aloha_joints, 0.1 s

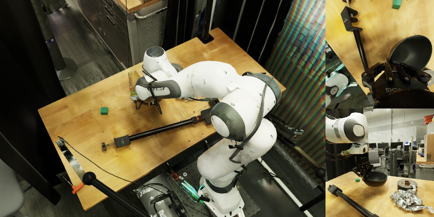R joints 0 -13 12 -146 8 137 118, 441 107 111, 6 7 -100, 93 -36 3, 4. Camera -265 427 1210, 49 -27 -83, -47 -88 0
[0.007, -0.221, 0.211, -2.543, 0.142, 2.384, 2.053, 0.05]

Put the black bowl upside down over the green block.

[0.016, -0.176, 0.119, -2.327, 0.388, 2.071, 1.986, 0.00]
